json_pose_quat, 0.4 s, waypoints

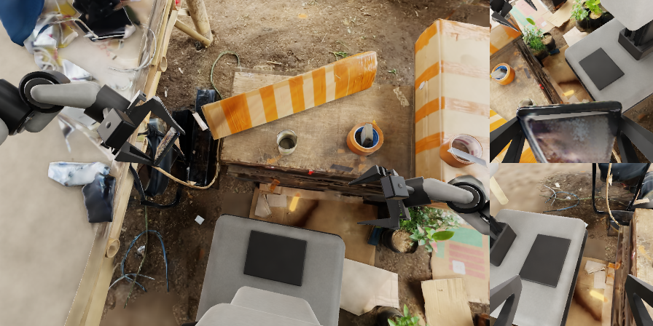R 264 -156 279, -28 80 -53, 96 26 -10, 89. L 274 239 472, -26 -70 -66, -84 51 -20, 73. Camera 162 28 919, 23 14 -96, 19 -98 -10
{"right": {"position": [0.264, -0.156, 0.279], "rotation": [0.412, -0.549, -0.680, -0.258], "gripper": 0.089}, "left": {"position": [0.274, 0.239, 0.472], "rotation": [0.303, 0.412, -0.813, 0.278], "gripper": 0.073}}

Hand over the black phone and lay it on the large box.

{"right": {"position": [0.296, -0.117, 0.335], "rotation": [0.494, -0.475, -0.569, -0.453], "gripper": 0.090}, "left": {"position": [0.315, 0.139, 0.495], "rotation": [0.432, 0.386, -0.714, 0.392], "gripper": 0.032}}
